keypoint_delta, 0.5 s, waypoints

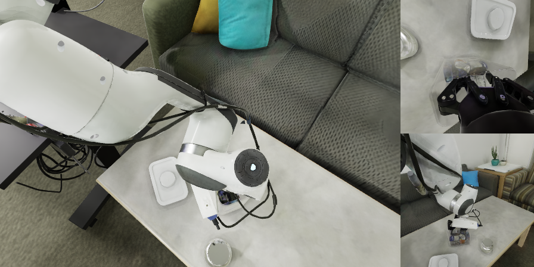R 59 725 276, -11 95 29, -33 -31 89, 53. Camera 814, 0 85 52, 100 0 0

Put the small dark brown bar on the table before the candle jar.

R506460495485487536511513464
